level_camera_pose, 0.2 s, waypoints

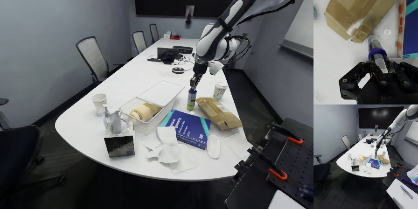R 235 383 727, -8 99 8, -59 2 -81, 27. Camera 537, 2 57 82, 100 -3 0
R559596432492599508441502419027

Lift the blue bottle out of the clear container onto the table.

R556596434489599508443500418000
